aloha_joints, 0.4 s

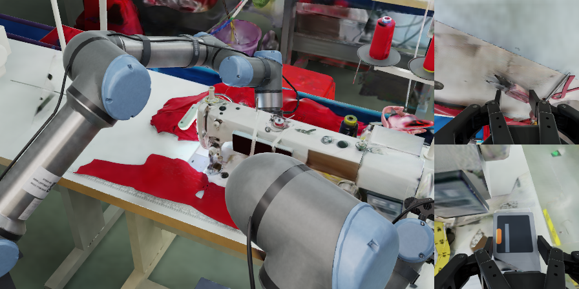R joints -91 -124 -112 3 99 -13, 690 -413 59, 60 14 -79, 24 -97 0, 67. L joints -94 -146 -55 -93 62 -46, 689 -2 17, -41 -44 -80, 74 -67 0, 44. Camera -138 -634 1032, 53 53 -66, 71 -70 0
[-1.639, -2.551, -0.968, -1.631, 1.087, -0.807, 0.50, -1.595, -2.162, -1.960, 0.056, 1.732, -0.225, 0.77]

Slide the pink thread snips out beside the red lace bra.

[-1.639, -2.550, -0.967, -1.632, 1.087, -0.807, 0.00, -1.591, -2.201, -1.930, 0.061, 1.729, -0.222, 0.51]
